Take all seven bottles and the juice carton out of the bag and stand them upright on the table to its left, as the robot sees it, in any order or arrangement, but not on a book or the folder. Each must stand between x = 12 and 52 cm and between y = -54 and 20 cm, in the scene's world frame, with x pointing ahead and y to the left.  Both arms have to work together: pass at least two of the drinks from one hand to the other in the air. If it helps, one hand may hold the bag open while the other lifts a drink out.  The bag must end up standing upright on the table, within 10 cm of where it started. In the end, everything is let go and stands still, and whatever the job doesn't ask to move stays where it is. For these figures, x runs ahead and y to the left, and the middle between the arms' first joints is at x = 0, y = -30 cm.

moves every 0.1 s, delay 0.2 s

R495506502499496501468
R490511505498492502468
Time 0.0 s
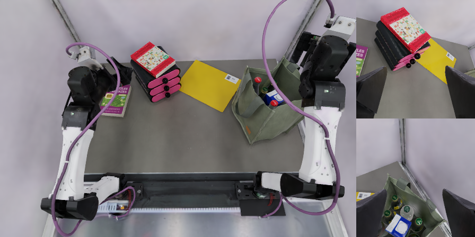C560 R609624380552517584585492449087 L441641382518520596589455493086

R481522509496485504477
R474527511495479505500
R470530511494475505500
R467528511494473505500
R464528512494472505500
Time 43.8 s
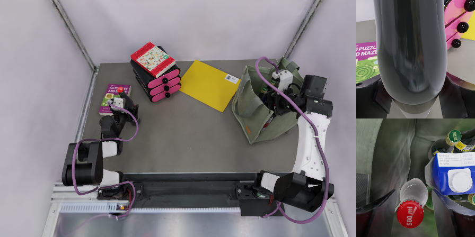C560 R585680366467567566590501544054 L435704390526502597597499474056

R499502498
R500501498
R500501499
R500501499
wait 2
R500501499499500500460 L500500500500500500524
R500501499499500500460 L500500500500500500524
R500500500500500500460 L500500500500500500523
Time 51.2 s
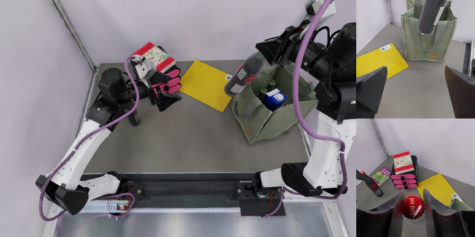C560 R553597365445504584583510554027 L493637361593502537537498407085

R464477520515496501490 L500498500
R467482527514499501490 L500498500
R467487533513501501490 L500498500
R461487533514502500490 L499498501
R466479529516501502490 L499498501
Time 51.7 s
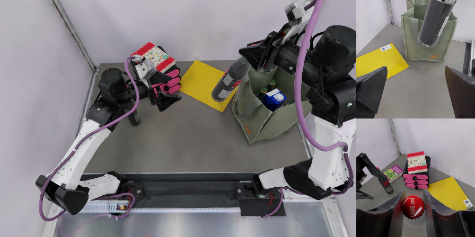C560 R540599361436505577577508563027 L493637361593502537537498407085

R462478529516500504490 L500498500
R460479531516500504490 L500498500
R453483532515499504490 L500498500
R458480530515499505490 L499498501
R457482528514499506490
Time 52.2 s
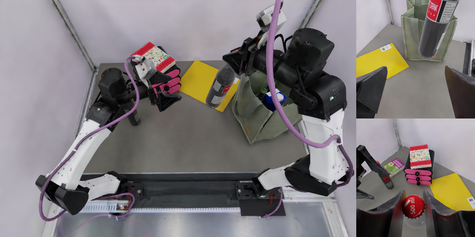C560 R529605362434512574575505566027 L493637361593502537537498407085

R460481527514499506490
R461479525514500507490
R461478524514499507490
R465477524514499508490
R468477523514499508490
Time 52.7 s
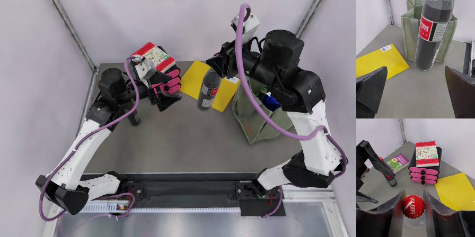C560 R519610364431516571572504569027 L493637361593502537537498407085

R471476522514500508490
R472475521514500508490
R471475520514499508490
R471475520514499508490
R472475520514499509490
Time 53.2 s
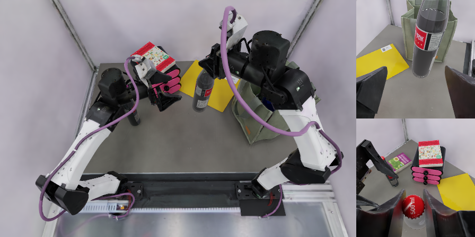C560 R514612365430518570571504570027 L493637361593502537537498407085

R473474519514500509490
R475473519514500509490
R477472519514500509490
R479472519514500509490
R481471518515500509490
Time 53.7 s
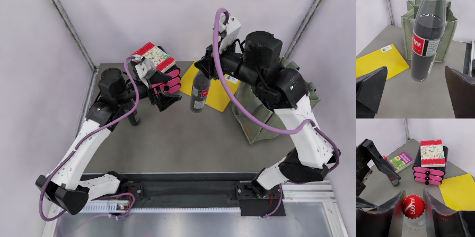C560 R511614366430519569570504571027 L493636361593502537537498407085

R481470517515500510490
R481469517515500510490
R483469516514500510490
R486467514514500510490
R491465511513501510490
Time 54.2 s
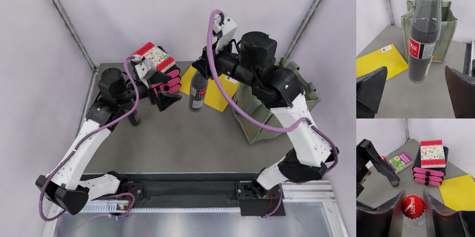C560 R508615368430519569570502571027 L493636361593502537537498407085

R495465507512501510490
R498465504511501510490
R499467502510500510490
R499469502509500510490
R499470501509500509490
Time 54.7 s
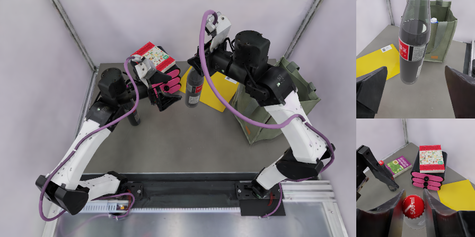C560 R506615370430516569570500571027 L493636361593502537537498407085

R499471501509500509490
R499472501508500509490
R499472501508500509490
R499473501508500508490
R499473501508500508490
R499473501508500508490 L509505505502500501500
R499473501508500508490 L517509510505500503500
R499473501508500508490 L528514518508499504500
R499473502508500508490 L535518525510499506500
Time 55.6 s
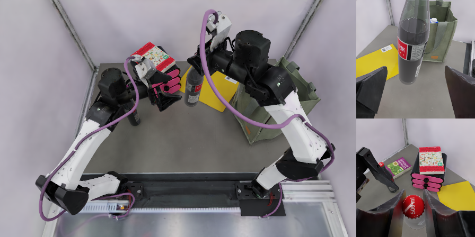C560 R506614370430515570570500571027 L494636361593502537537499407085

R499473502508500508490 L529515525509497505500
R499473502508500508490 L526509523508496503500
R499473502508500508490 L522501519507496501500
R499473502508500508490 L521497516507497500500
R499473502508500508490 L518499515505497500500
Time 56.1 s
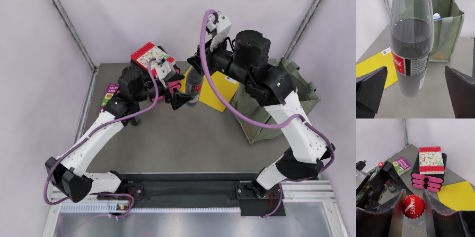C560 R506614370430515570570500571027 L506642366594505534534507406085

R499473502508500508490 L515501514503497501500
R499474502508500508490 L513502512502497501500
R498475502508500508490 L512500510502497501500
R498477503507500508490 L511502509
R497478504507500507490 L511503509
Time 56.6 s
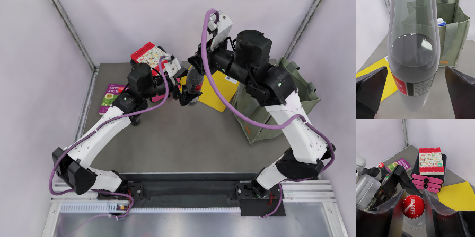C560 R506613370430514570570500571027 L511642369594503535535510407085

R496480505507500507490 L511504509
R495480505507500507490 L510504509
R495480505507500507490 L507504507501498500460
R495480505507500507490 L504502506501498500460
R495480506507500507490 L503502505501499500460
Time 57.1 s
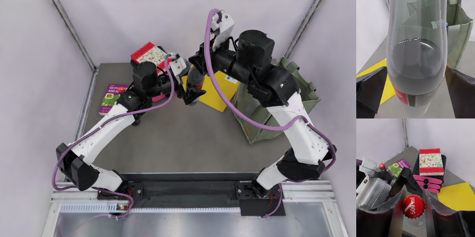C560 R507612369430513570570500571027 L515642371593504536535511407080

R495481505506500507490 L502503506500498500460
R495481505506500507490 L502503506500498500460
R495481505506500507490 L501503506500498500460
R495481505506500507490 L501502505
R495481504506500507490 L500503505
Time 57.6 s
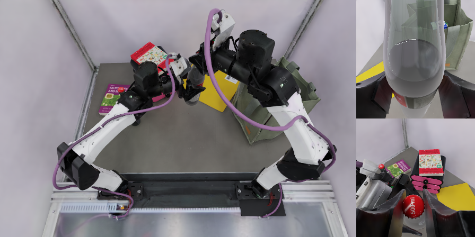C560 R507612369430513570571500571027 L515642371594503535535512407058

R494481504506500507490 L500503504
R494481504506500507490 L499503504
R494481504506500507490 L499503503
R494481504506500507490 L499503503
R494481503506500507490 L499502503
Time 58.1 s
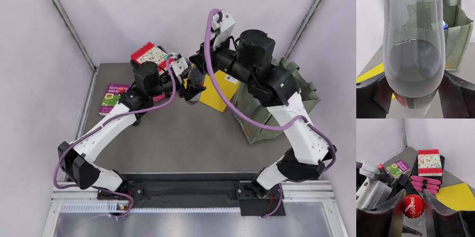C560 R507612370430512570571500571027 L516642371594503535535512407058

R495481503506500507490 L499502503
R495481503506499507490 L499502502
R495480502506499507490 L499502502
R495480501506499507490
R495480501506499507490 L499501501
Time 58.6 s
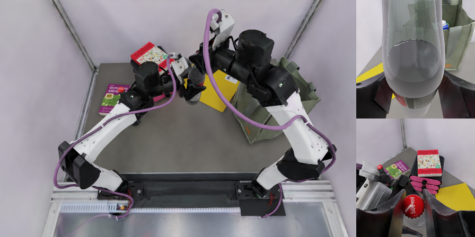C560 R507612370430512571571500570027 L516642372593503536535512407058

R495480501506499507522
R496480501506499507522
R496480501506499506521
R497501501 L501488495504502497490
R497530510493502491500 L501459489511505490490
R494549518488503486500 L502434487518507484490
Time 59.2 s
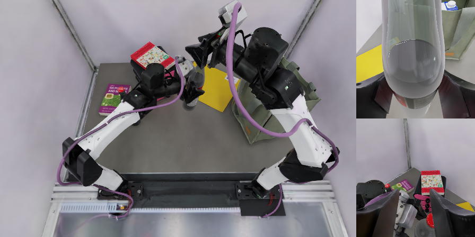C560 R507596367428490569569502572048 L515657375589520541541504409058

R493553518487503485500 L503427488520507483490
R494550516488503485500 L503429489520507483490
R507542504488503486500 L504436491518506485490
R522529492490503488500 L505449496515505487490
R538523487492504490500 L505466502511502491490
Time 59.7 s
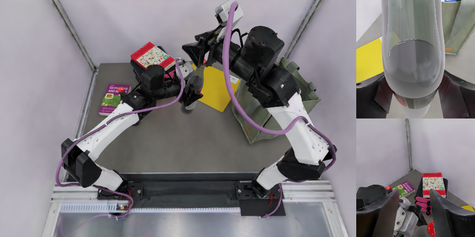C560 R503602370427496568568502573048 L514652372591516538538505408058

R550521484492504491500 L505484506507500494490
R553520483493503491500 L503497508503498498490
R551521484492502491539 L501507509502497499490
R549528487491501490539 L498514511501496499490
R549534489490501489527 L495519514500495499490
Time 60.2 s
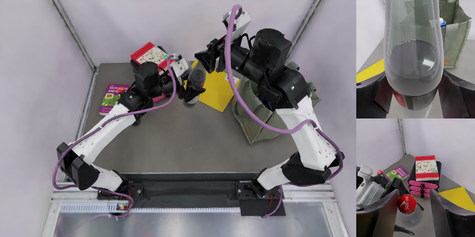C560 R515607370431506572572502569054 L516642369594505534533511406058

R545537490489500489500 L489529518500491499490
R547538493489502489500 L481533521499486498490
R549535494490503489500 L475532523501483497490
R547531493491502490500 L469526524502480496490
R539531489490498491500 L469517521503479495490
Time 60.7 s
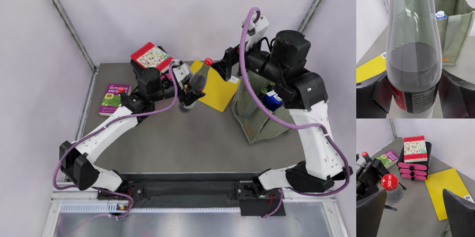C560 R532617372436519575576502565087 L515652371593507537536509407058

R536535490489497492500 L470512520504479495490
R534538490488497492500 L470510520503478495490
R533538490487497493500 L469512521503478495490
R531535489488497493500 L468515522502477496490
R531535491488497493500 L467517523502477496490
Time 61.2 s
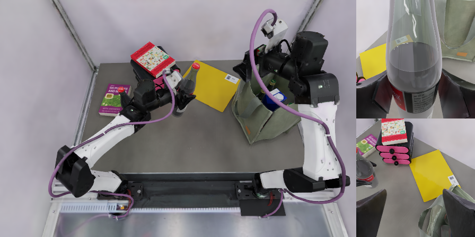C560 R551627376444531577581500559087 L506662376584507554554508416058

R530540493487497494500 L467518522501477497490
R530543495486497494500 L467516521502477496490
R518534492488496496500 L473509517502482496490
R516531491488496496500 L473507516503482496490
R517531491489496497500 L472507516503481496490
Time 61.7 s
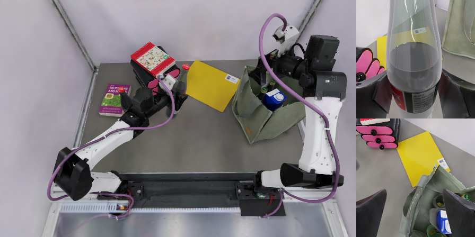C560 R566637378451542576584498555087 L497670382571508570570507429058

R526535492487498496500 L469510517504479495490
R530540494486499496500 L465515518503477495490
R527542494486499497500 L462518519502476496490
R522539492487498498500 L463516519502476496490
R520539491487498498500 L461517520503475496490
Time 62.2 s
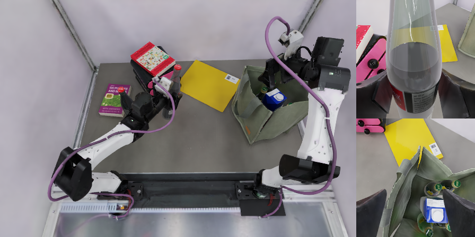C560 R578647381456552573585497553087 L490675386558507581581506442058

R520538492488499498500 L460521521503473495490
R514533491489498499500 L465521518502477496490
R514534491489499499500 L463530520500475496490
R515533492489500498500 L461535520499474497490
R511528491490500499500 L466531516500477497490
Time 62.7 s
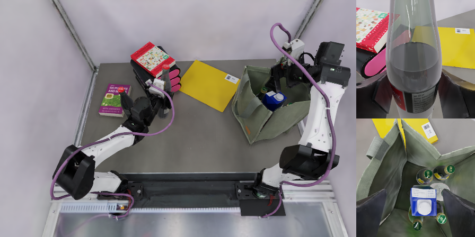C560 R588660383460561569586498551087 L479679391538504593592505462058

R510525492491500498500 L466533514501478497490
R508520492492500499500 L468530511502480497490
R508518491493500499500 L470528510503481497490
R507516492494501499500 L472526509503483497490
R505513492494501499500 L476521505502486498490
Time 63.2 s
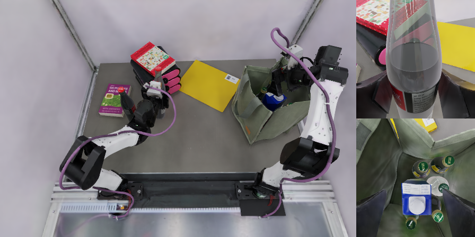C560 R594669384463567564586500550087 L470689397517503599599503483058

R501509492495500500500 L480519503502489498490
R500505492496500500500 L482519501502491498490
R499504491496499501500 L484521500502492498490
R498504491496499501500 L485525499500492499490
R498504491496499501500 L485527498499492500490
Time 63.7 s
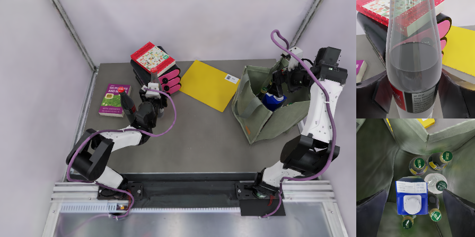C560 R595671384464568564587499549087 L467691399509499600600501491058

R497503491496500501500 L485526498500493500490
R497503491496500502500 L486524497500493500490
R497502492497500502500 L487521497499494500490
R498501494 L487518496499494501490
R498500497 L487515496499495501490
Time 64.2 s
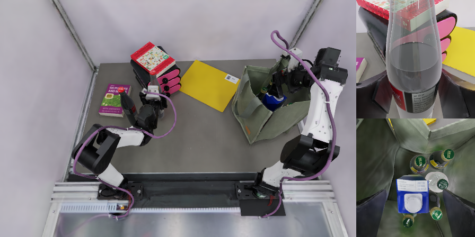C560 R595672383464570562587501550087 L466695400506498600600500494058

R498499499 L488516496499495501490
R499498500 L488518495498496501490
R499498500 L488520495497496502490
R499498500 L489519496496496502490
R499498501 L492511498498497501490
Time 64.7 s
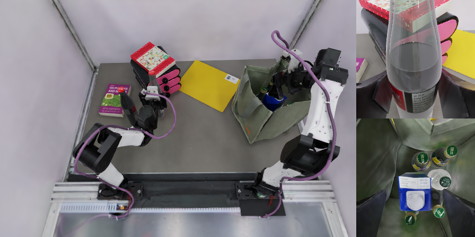C560 R595673382463571561587502550087 L465697399504497600600500496058

R499498501 L496501500
R499498501 L500495500
R499498500 L501494500
R499498500 L501494500
R499498500 L501494500
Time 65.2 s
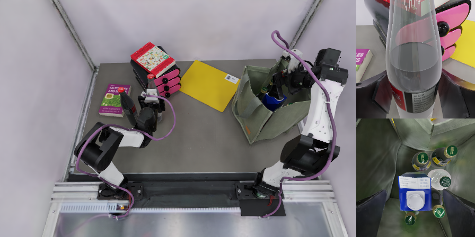C560 R595673382463570561587502550087 L462701399501500600600502499058

L501494500
L501495500
R500510501501501500500 L501500500501500499490
R502521500 L501505500500500499490
R503534500501502499500 L501511500499500499490
R505537503502502498500 L501515500498500499490
R506524507504502498500 L501513500
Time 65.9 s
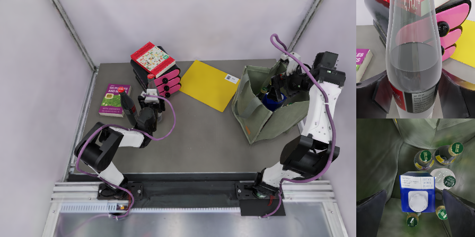C560 R594677380462571559587505550087 L462701399501500600600502499058

R507520509505502497500 L501512500
R508517510506502497500 L501512499497500500490
R506516507505502497500 L500512499497500500490
R505509507504501498500 L500512494
R505500508504501498500 L500513488499500500490
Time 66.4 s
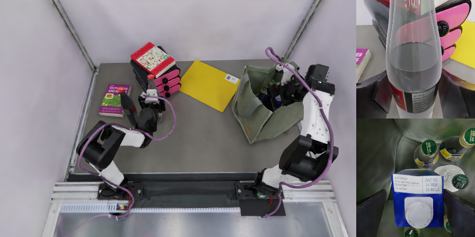C560 R594690379462572559587505549087 L463701399501499600600501499058

R505496508504501498500 L500513485
R504497506503501498500 L499513484500500501490
R503498505503501498500 L501513485
R503498504502501498500 L502514487498501503490
R503499503 L503514488498501504490
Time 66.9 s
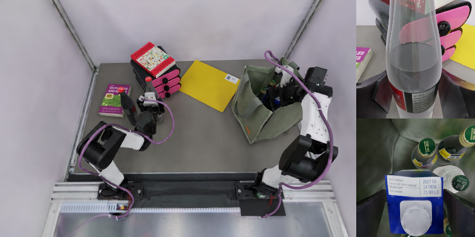C560 R595691380463571560587504549087 L461701396500496600600498500058

R502499501 L503514488497501504490
L503514487498501504490
L503515489497501505490
L502515492497501505490
L502515495496501505490
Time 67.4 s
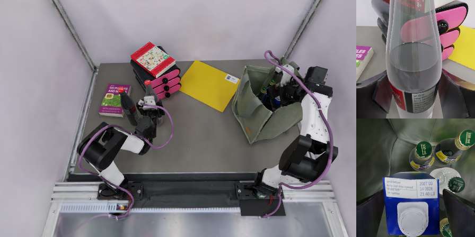C560 R596691381464570562587502549087 L461701392499492600600497500058

L503515497496501505490
L503515497495501505490
L503515497495501505490
L502515497495501505490
L502514497495501504490
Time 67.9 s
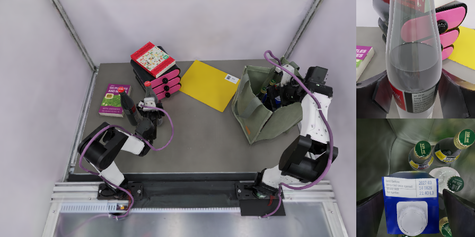C560 R596691381465570562588501548087 L462701392499491600600497501058

L501514498495501504490
L500514498495501503490
L500514498495501503490
L500514498495501503490
L500514498495501503490
L500513499495500503490
R499500500500500501460 L500513499495500503523
R499501500500500501460 L500513499495500503523
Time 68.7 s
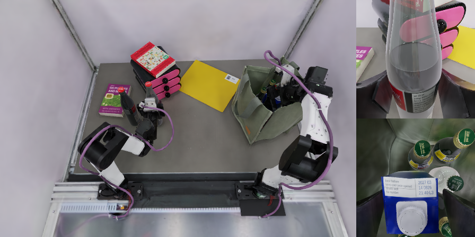C560 R596691381465570562588501548087 L462701391500491600600498500058

R499501500500500501460 L500513499495500503522
R500500501501500500460 L499509500497500502500
R500500501501500500460 L499504500
R500501501500500500460
R501500501500500500460
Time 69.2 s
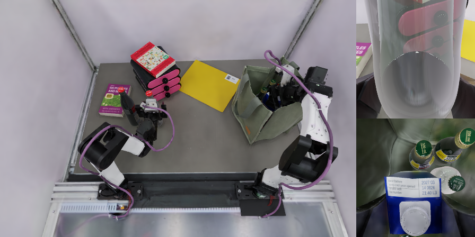C560 R596691381465570562588502548060 L462704391500495600600501500080

R500493501 L500492493
R499485500 L500485485
R495468497502500500490 L500473469
R491451494 L498459458
R484430489506500502490 L492452454502498499500
